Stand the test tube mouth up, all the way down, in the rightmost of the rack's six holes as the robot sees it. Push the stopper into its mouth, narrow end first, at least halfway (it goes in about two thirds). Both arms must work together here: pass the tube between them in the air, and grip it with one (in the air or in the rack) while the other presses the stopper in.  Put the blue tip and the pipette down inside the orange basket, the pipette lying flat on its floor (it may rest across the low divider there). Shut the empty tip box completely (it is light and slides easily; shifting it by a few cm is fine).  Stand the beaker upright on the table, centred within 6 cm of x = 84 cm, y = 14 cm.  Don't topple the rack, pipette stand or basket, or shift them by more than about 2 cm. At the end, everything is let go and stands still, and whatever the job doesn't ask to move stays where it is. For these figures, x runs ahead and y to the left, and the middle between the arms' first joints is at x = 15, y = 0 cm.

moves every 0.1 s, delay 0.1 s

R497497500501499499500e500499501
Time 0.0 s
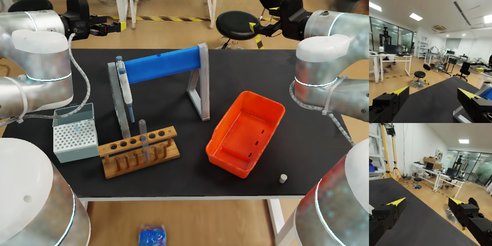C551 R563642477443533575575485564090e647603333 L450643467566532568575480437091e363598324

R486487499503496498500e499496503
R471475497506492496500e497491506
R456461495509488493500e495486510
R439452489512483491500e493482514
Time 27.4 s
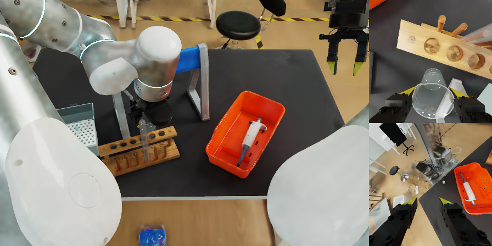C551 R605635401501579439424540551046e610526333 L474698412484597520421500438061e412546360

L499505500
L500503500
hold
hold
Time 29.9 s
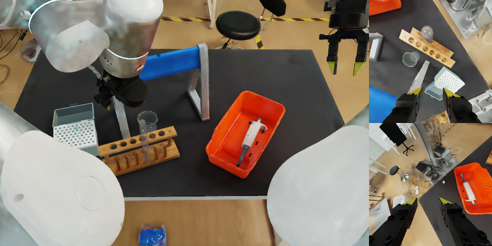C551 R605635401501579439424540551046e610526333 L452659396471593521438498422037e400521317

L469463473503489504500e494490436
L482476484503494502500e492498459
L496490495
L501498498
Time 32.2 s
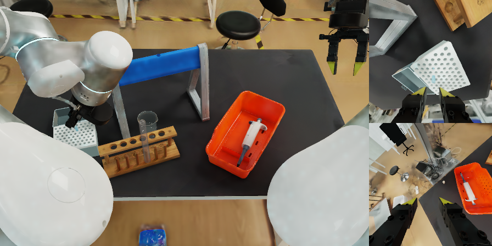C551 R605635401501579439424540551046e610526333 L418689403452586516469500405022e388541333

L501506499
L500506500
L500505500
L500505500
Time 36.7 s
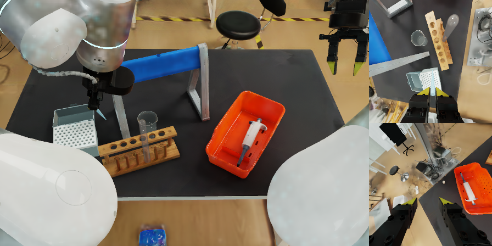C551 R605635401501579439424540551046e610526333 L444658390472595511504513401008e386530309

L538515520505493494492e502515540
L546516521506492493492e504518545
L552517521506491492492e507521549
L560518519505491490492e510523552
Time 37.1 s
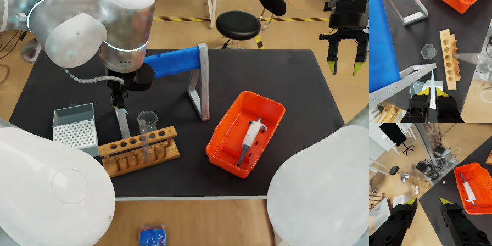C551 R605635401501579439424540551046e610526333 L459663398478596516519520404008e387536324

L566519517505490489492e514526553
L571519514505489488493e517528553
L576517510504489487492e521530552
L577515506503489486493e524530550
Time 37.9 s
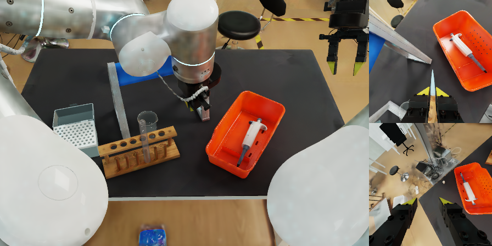C551 R605635401501579439424540551046e610526333 L514674405505597523559516421008e401557360

L563503490498492488492e528524528
L555502490498493490493e526520523
L545501491499495492492e522517519
L535500493499497494492e517513514
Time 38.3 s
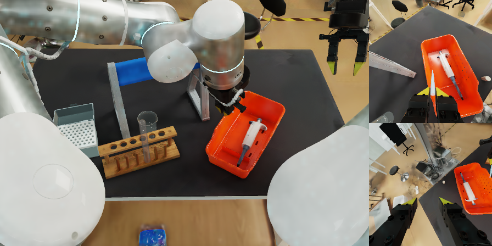C551 R605635401501579439424540551046e610526333 L536675401518596523571504429008e411565370

L521500495499498496493e511508508
L509500499e505503504
L502500501
hold
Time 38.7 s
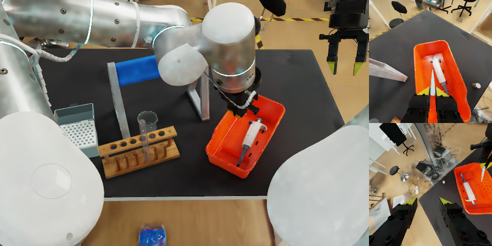C551 R605635401501579439424540551046e610526333 L543675399521595522572500431008e414568373

hold
hold
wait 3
L503518501e510504506
L507556501e529514517
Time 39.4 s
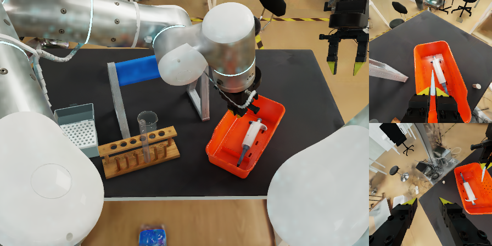C551 R605635401501579439424540551046e610526333 L544675400522595523572499431008e416569374

L502591496e545523524
L494587491498500504492e541522520
L492549494499500504492e522512510
L497514499
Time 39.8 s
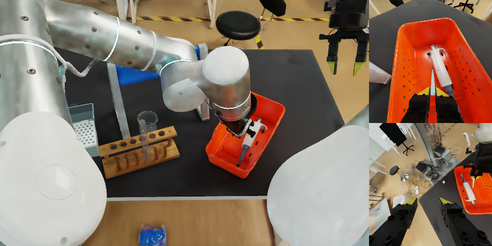C551 R605635401501579439424540551046e610526333 L545701399522595523573500431008e428575380

hold
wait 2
L500500500500500500517
L500500500500500500517
L500500500500500500513
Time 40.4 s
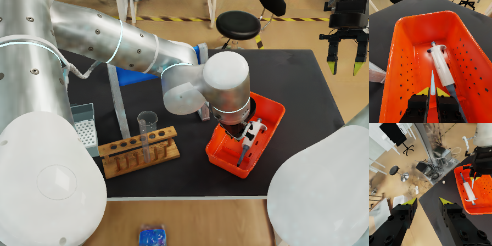C551 R605635401501579439424540551046e610526333 L545703399521595523573500431016e429575381

hold
hold
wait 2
L500478500
L500455500
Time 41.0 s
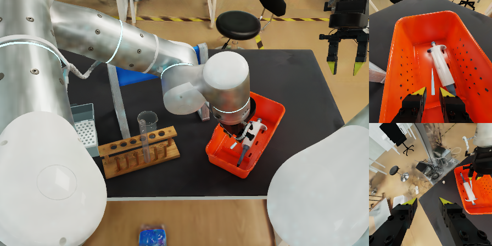C551 R605635401501579439424540551046e610526333 L545702399520595523573501431023e428575380

L501441503499499498500
L498441505498498499500
L486449513496495500500
L480453519495492500500
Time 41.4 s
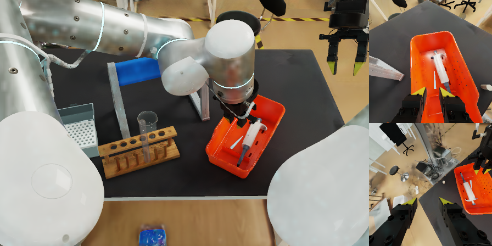C551 R605635401501579439424540551046e610526333 L543683400519596520574499433023e418570375

L469460527493489502500
L466462529492488502500
L465462533492487502500
L465462534492488502500
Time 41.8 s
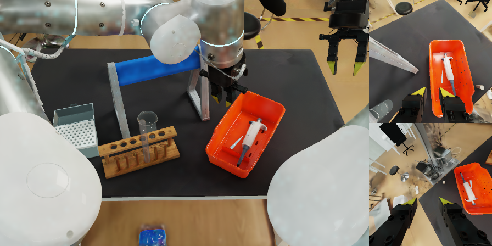C551 R605635401501579439424540551046e610526333 L531668408514598511583495445023e408566369

L465462534492488502500
L465462534492487502500
L465462534492487502500
L465462535492487502500
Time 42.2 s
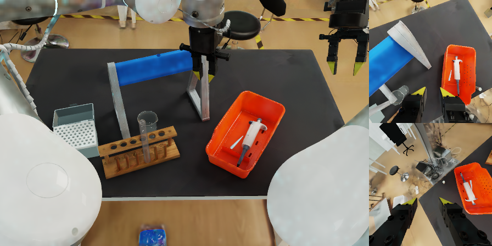C551 R605635401501579439424540551046e610526333 L518655418509600499591492460023e403562364

L465462535492487503500
L465462535492487503500
L466462535492487502500
L465462535492487502500
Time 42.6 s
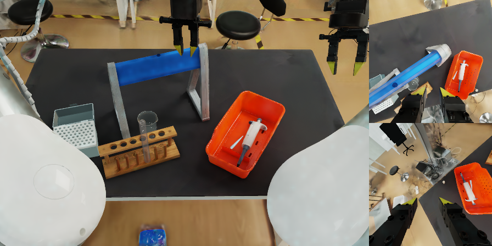C551 R605635401501579439424540551046e610526333 L504641429505599487597492478023e403558362

L478476524496492501500
L492489513500497499500
hold
hold
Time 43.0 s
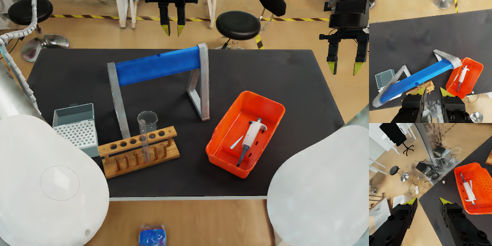C551 R605635401501579439424540551046e610526333 L496633437506598483599492487023e404555361

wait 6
L492503504500499501500e498501499
L468512512498495501500e490507496
L433525522495491502500e479516492
L397542528492487503500e469525488
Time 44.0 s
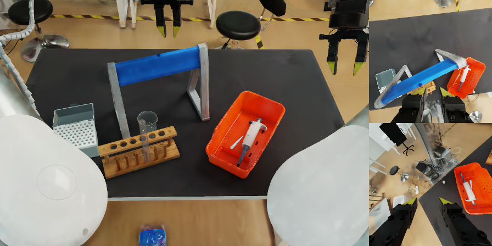C551 R605635401501579439424540551046e610526333 L490636438506598481599492489023e401558361

L374558522490483503500e464532485
L360574507487482504500e462538482
L408551499490488503500e477525488
L410557487489488503500e479528489
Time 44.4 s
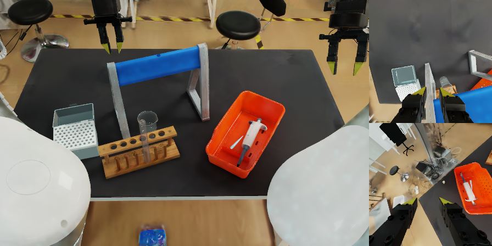C551 R605635401501579439424540551046e610526333 L445657444507595468600495508023e388570355

L402572471486489501500e476538487
L420558474488490503500e482528488
L423555468488490503500e484526488
L434558461488493501500e486531490
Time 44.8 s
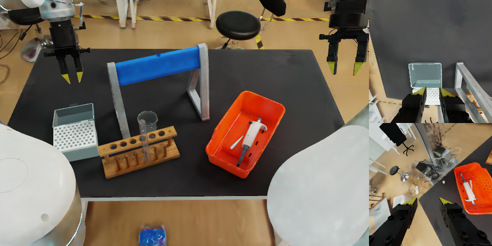C551 R605635401501579439424540551046e610526333 L414679434510589455598499521023e380582350

L431564452486492502500e485532488
L452540466491494502500e491520491
L479516486496497501500e497508496
L496503498
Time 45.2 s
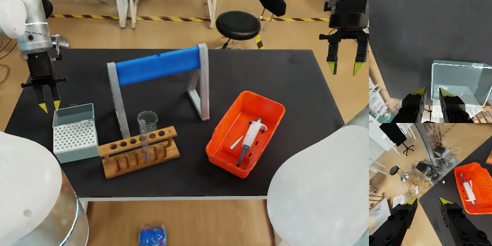C551 R605635401501579439424540551046e610526333 L395698420513581444596503528023e377591347

hold
hold
hold
hold
L500503500500500501490
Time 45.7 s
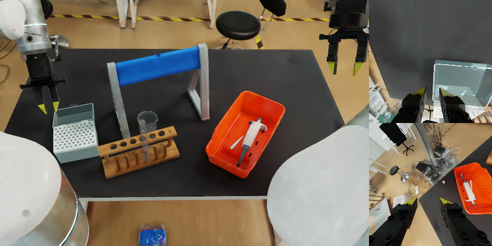C551 R605635401501579439424540551046e610526333 L394698420514581443596503528023e377592347

L500506500500500501490
L500507500500500500494
L499507500
L498506501
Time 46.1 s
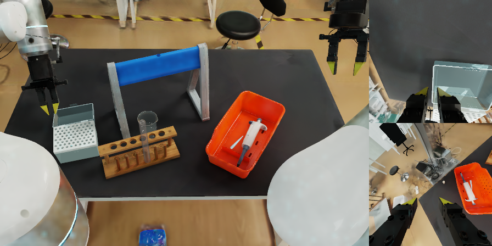C551 R605635401501579439424540551046e610526333 L395700420514581443596503528014e377593348

L499506501
L500505501
L500505500
L499505500
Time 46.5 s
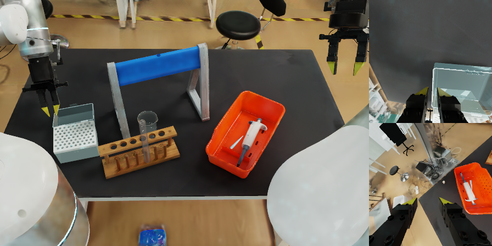C551 R605635401501579439424540551046e610526333 L395702420514581443596503528014e377594348

L499505500
L499505501
L499505501
L499505501
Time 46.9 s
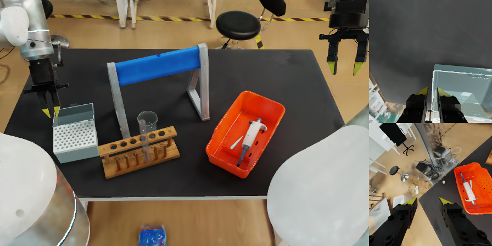C551 R605635401501579439424540551046e610526333 L395704420514581443596503528014e377595348

L499505500
L499505500
L499505501
L499503501
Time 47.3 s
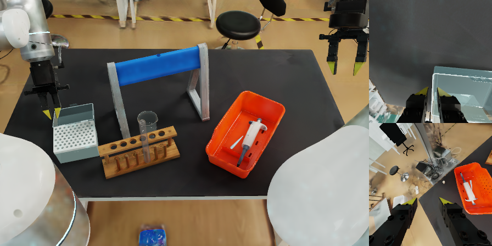C551 R605635401501579439424540551046e610526333 L395706420514581443596503528014e377596348

L499501501500500501486
L499501501500500501486
hold
hold
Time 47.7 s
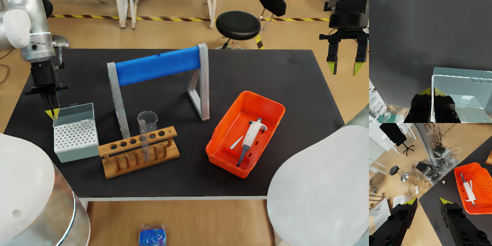C551 R605635401501579439424540551046e610526333 L395706420514581443596503528003e377596348

hold
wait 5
L498496501509500502498
L498491502517500504498
L500486497519501504497
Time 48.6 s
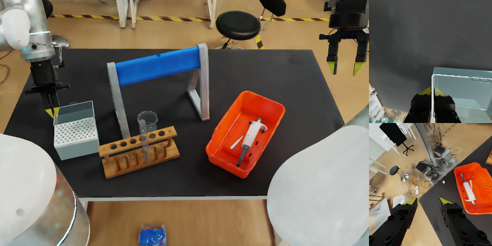C551 R605635401501579439424540551046e610526333 L394706422511586450596504529003e375594345

L503485494519501504497
L505485494519501504498
L505485492519501504498
L505485492520501504498
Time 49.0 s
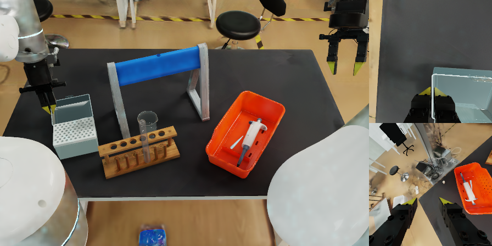C551 R605635401501579439424540551046e610526333 L393701423504597476595503530003e365587326

L505485491520501504498
L505486490519501504498
L505487489519501504498
L505487489519501504498
